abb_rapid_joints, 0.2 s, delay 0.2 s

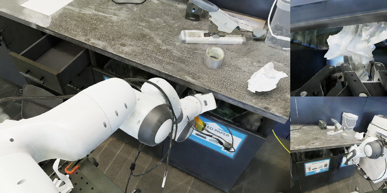R joints 2 95 -4 -62 2 221 4, 812 -1 -144, 90 -1 -44, 2 100 2, 32. Camera 50 -275 726, 47 44 -76, 68 -73 0
MoveAbsJ [2.2,94.9,-3.9,-61.5,1.7,221.3,4.3], vmax, fine, tool0;
g_MoveTo 32.0;

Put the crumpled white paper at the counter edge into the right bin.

MoveAbsJ [2.5,98.1,-4.6,-56.5,4.7,220.6,2.3], vmax, fine, tool0;
g_MoveTo 72.3;
